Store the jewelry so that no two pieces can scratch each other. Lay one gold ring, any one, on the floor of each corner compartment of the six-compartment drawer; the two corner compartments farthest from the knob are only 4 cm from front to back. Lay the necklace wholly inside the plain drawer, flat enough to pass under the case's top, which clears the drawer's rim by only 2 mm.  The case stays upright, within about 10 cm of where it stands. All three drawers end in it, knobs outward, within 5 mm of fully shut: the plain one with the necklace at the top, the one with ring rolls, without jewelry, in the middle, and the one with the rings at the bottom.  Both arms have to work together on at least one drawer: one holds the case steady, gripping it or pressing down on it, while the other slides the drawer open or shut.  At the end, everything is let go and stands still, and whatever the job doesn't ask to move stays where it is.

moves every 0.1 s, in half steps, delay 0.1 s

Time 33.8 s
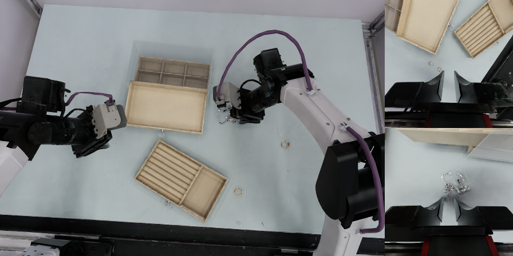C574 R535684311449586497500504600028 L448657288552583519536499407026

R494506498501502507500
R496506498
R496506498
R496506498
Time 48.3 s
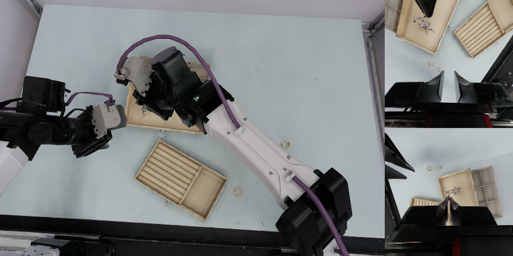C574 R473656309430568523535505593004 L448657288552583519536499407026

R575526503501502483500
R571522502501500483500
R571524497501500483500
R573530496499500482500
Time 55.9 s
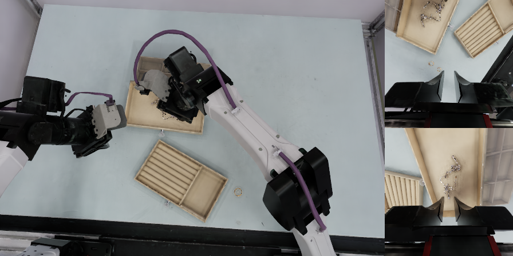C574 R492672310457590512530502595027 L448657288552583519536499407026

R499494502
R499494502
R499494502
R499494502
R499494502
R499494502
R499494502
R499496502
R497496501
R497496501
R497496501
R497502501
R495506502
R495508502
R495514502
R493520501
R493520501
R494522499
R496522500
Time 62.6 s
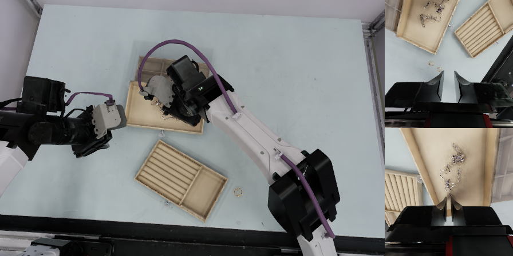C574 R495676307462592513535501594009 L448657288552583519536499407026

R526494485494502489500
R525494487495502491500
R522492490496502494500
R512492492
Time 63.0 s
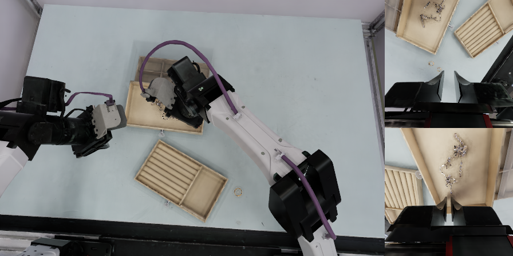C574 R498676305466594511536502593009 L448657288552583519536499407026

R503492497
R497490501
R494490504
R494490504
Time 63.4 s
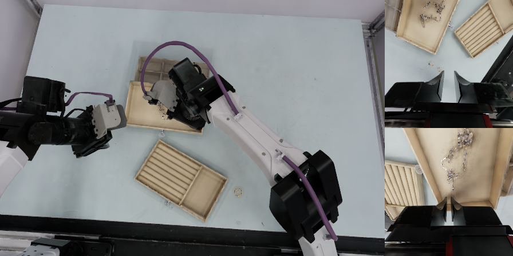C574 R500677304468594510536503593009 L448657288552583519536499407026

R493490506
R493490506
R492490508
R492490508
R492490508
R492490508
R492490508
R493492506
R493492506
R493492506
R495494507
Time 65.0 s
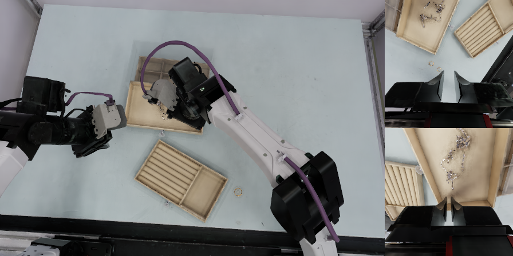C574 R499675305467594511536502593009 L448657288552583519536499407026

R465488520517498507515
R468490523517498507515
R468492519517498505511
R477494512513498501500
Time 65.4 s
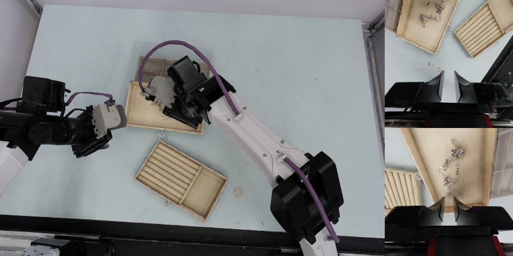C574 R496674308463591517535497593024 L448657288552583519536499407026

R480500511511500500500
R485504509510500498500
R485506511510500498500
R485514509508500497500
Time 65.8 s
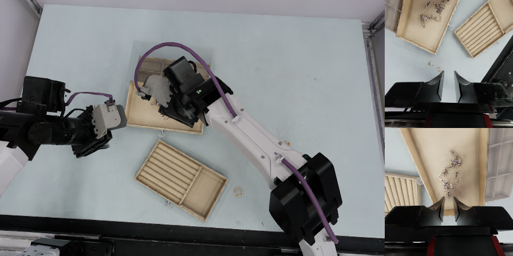C574 R493674309461590520535494594024 L448657288552583519536499407026

R487520505
R490520504
R495522502
R497524501
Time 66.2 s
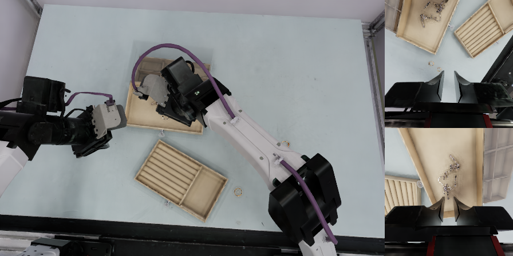C574 R492673310460589522534492594024 L448657288552583519536499407026

R498524499
R498524499500502496482
R499524497498502495482
R499524497498502495488
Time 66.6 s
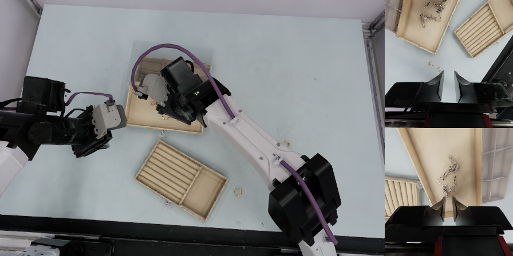C574 R491673311460589523534491593003 L448657288552583519536499407026

R502524496498502495500
R502524496495502496500
R503522497
R503516497
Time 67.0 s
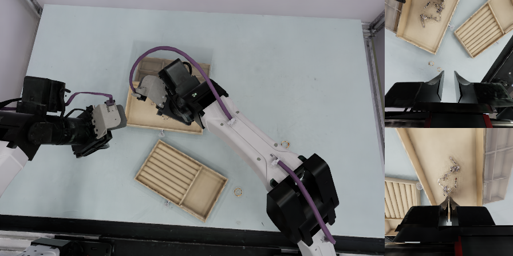C574 R491675310462590523535491593002 L448657288552583519536499407026

R503506499
R503506499
R503506499
R503506499
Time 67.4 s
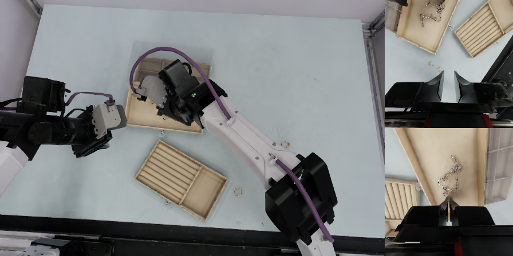C574 R491675310462590523535491593002 L448657288552583519536499407026

R503506497
R503506497
R503506497
R503506497
R503506497
R503506497
R502506496
R502506496
R502506496
R502506496
R502500494
R504494491
R504494491498498499520
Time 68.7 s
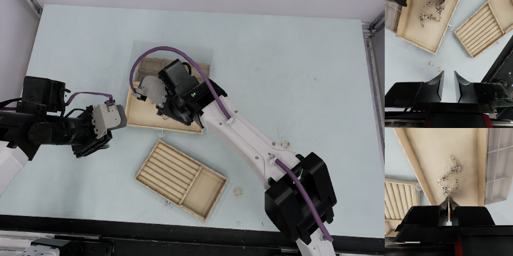C574 R491675310462590523535491593002 L448657288552583519536499407026

R504494491498498499520
R506496492498498499515
R506498492
R506504492
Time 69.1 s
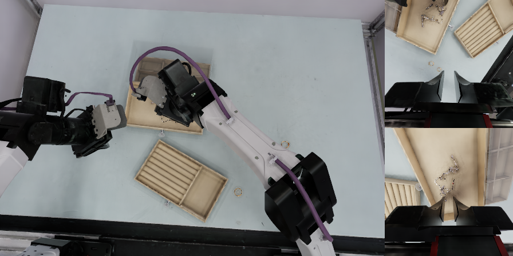C574 R491675310462590523535491593021 L448657288552583519536499407026

R504510491
R504510491
R504508491
R505504493
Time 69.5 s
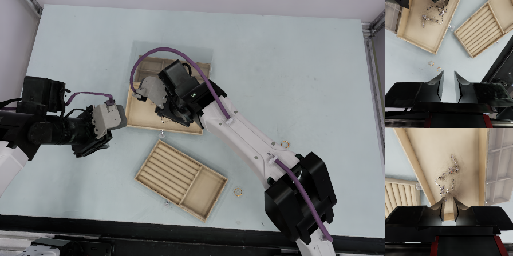C574 R491676310462590522535492593021 L448657288552583519536499407026

R505502493
R504502495
R504500495
R504500495
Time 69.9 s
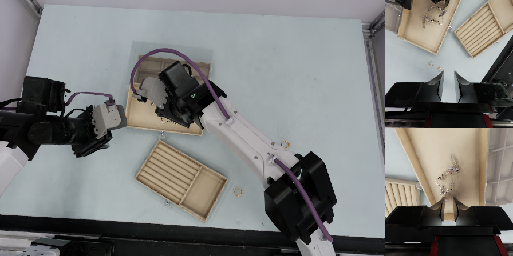C574 R491677310462590522535492593021 L448657288552583519536499407026

R504498495
R504498495
R503494497
R503494497
R503492499
R503490499
R503488499
R503486499
R500484500
R502480501
R502474501
R502478501
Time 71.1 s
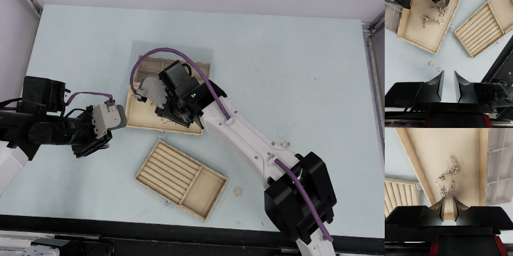C574 R491676310462590522535492594021 L448657288552583519536499407026

R500480500
R500484500
R500484500
R501484503
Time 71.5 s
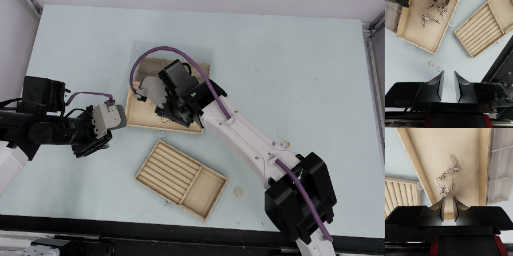C574 R491675310462590521535493594021 L448657288552583519536499407026

R501484503
R499484502
R495482507
R491482511507500503500
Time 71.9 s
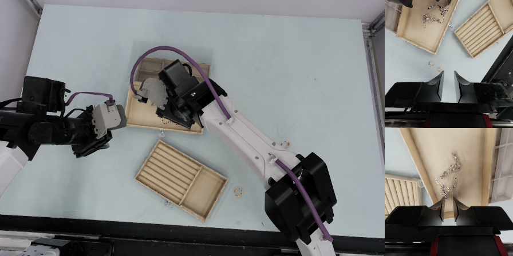C574 R492676308464591519534494594021 L448657288552583519536499407026

R491482516509502504500
R493486512507502503500
R493488512507502503500
R493488510507500503500
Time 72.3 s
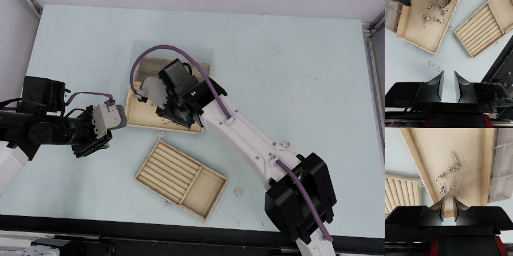C574 R492675308464591519535494594021 L448657288552583519536499407026

R492488509506500502500
R493490506
R497492503
R498496499
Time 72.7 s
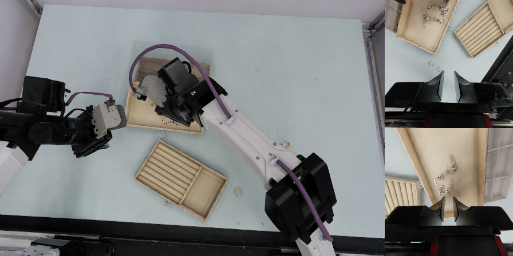C574 R491674310463590522535492593021 L448657288552583519536499407026

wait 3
R499500491
R499500487
R498500484
R500502478
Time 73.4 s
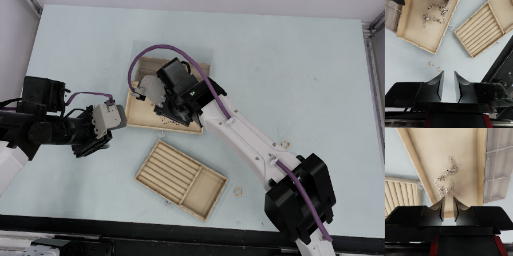C574 R491674310463590522534491594021 L448657288552583519536499407026

R504502476
R507498479
R504492484
R503494488
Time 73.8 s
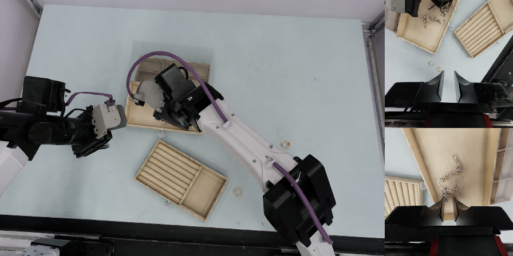C574 R490676307464591521533492594021 L448657288552583519536499407026

R505498489
R504498491
R506500492
R506502492
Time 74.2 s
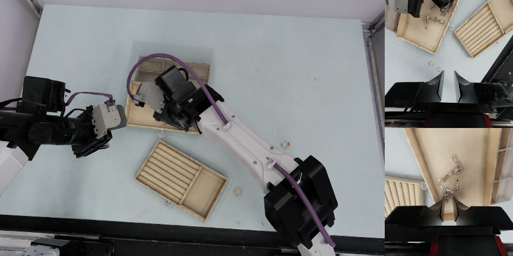C574 R490676307463590522534491594021 L448657288552583519536499407026

R506504492
R507506490
R507506490
R500500500500500500500
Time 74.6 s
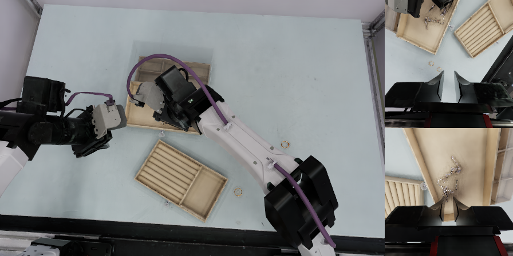C574 R490676307463590522534491594021 L448657288552583519536499407026

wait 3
R504498495
R507494490
R507496490
R507498488
R508500486
R508502486
R508502486
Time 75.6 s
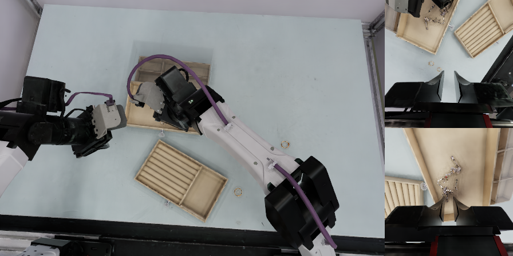C574 R490676307463590523534490594021 L448657288552583519536499407026

R507504488
R507508488
R507506488
R507506488
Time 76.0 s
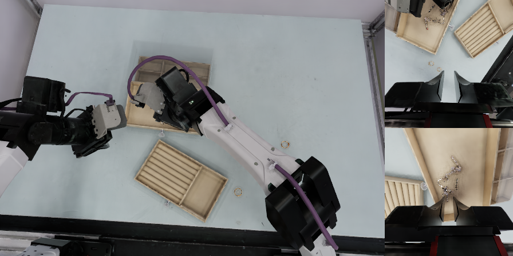C574 R490676307462590523534490594021 L448657288552583519536499407026

R507506488
R507506488
R507506488
R507506488
R505506489
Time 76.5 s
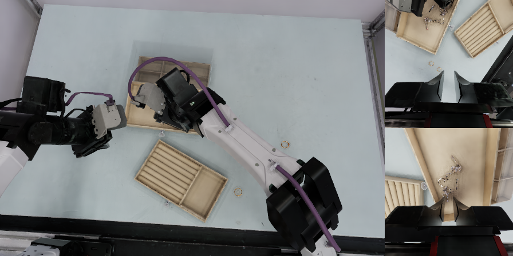C574 R490676307462589524534490594021 L448657288552583519536499407026

R507506490
R506506492
R506506492
R505504493
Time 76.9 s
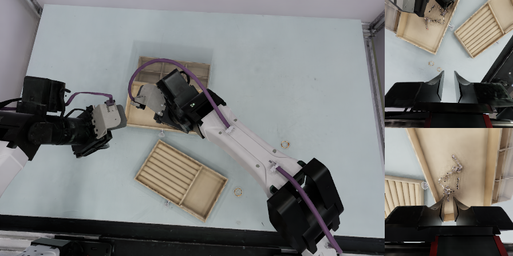C574 R491676306462589524533489594021 L448657288552583519536499407026

R505504493
R505504493
R505504493
R505504493
R504504495
R504504495
R500500500500500500500
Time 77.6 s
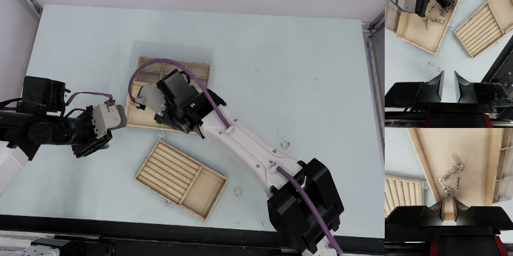C574 R491676306462590523533490594021 L448657288552583519536499407026

hold
hold
hold
R500500500500500500484
R500500500500500500484
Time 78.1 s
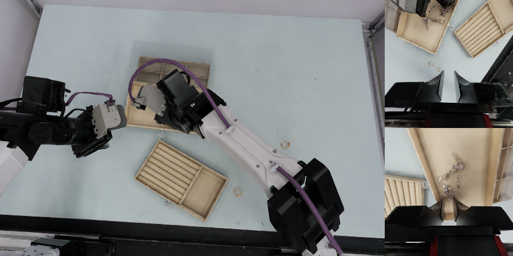C574 R491676306463590523533490594016 L448657288552583519536499407026

R499500502500500500489
R497500503
R497500503
R497500503
R497498503
R497498503
R497500503
R497498503
R497498503
R497498503
R497498503
R497498503
R497498503
R497498503
hold
R497498503
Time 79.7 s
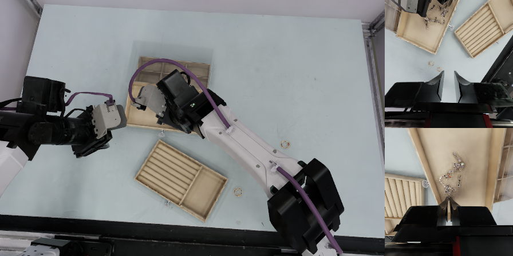C574 R491676305463590522533490594004 L448657288552583519536499407026

R497498503
R496498505
R496498505
R496498505
R496498505
R496500505
R497500503
R497500503
R497500503
R497500503
R497500503
R497500503
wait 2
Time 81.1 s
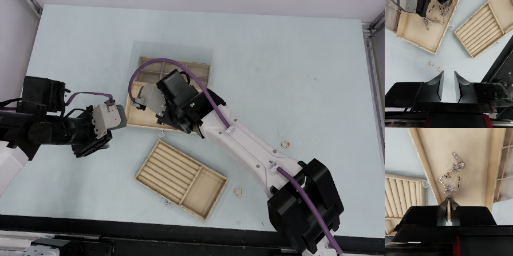C574 R491676305463590523533490594004 L448657288552583519536499407026

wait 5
R507494499
R512486498
R524484499498500495500
R533484499497500492500
R533484499497500492500
R536488496496498490500
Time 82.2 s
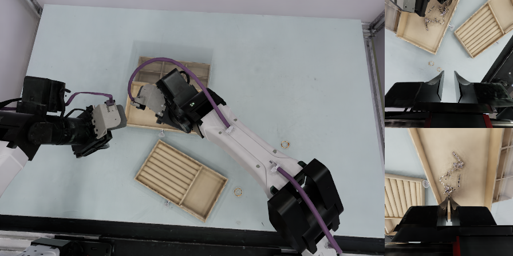C574 R491675305463590522533490594004 L448657288552583519536499407026

R540492497497500488500
R544490499497500488500
R548494501498500488500
R550496504499502487500
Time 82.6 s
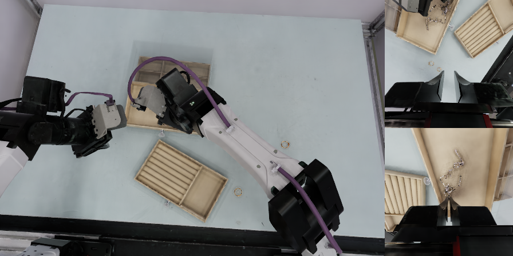C574 R493675304465592520532491594004 L448657288552583519536499407026

R552496505499502487500
R549496503499502487500
R545496502498502488500
R540494502498502488500
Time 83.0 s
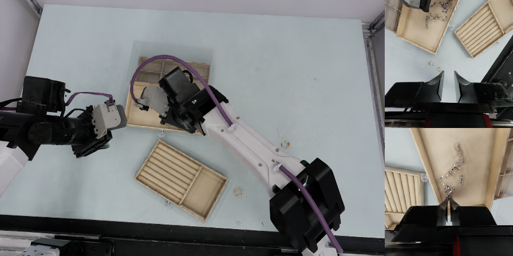C574 R495676304467592519531491595004 L448657288552583519536499407026

R536494502500502489500
R536494502499502491500
R533492505501502492500
R531492504501502494500
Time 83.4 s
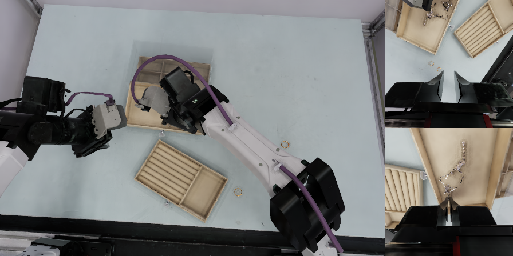C574 R496676304469593519531492595004 L448657288552583519536499407026

R523492503
R512490498
R502490494
R501490494
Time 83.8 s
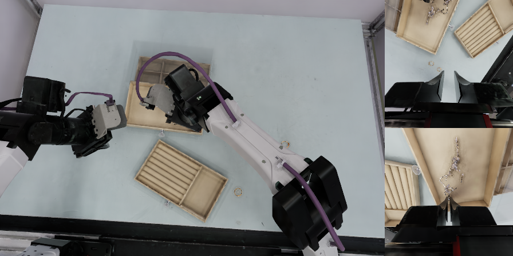C574 R499676305471594519532491594004 L448657288552583519536499407026

R500492496
R497494497
hold
R497504497
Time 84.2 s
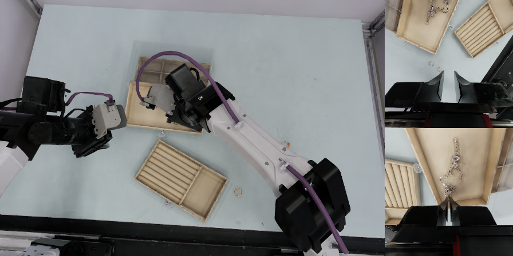C574 R500674305471594520532490594004 L448657288552583519536499407026

R497506497
R497506497
R496502498
R496502500
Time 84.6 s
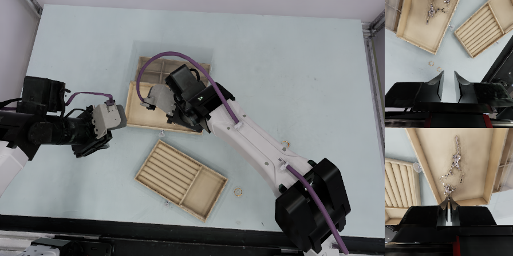C574 R500675305471594519532490594004 L448657288552583519536499407026

R495500502
R495500502
R497500503
R497500503
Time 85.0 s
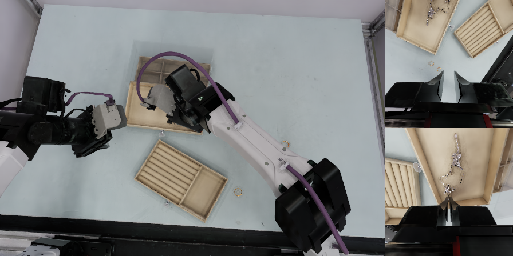C574 R500675305471594519532490594004 L448657288552583519536499407026

hold
R497500503
R497500501
hold
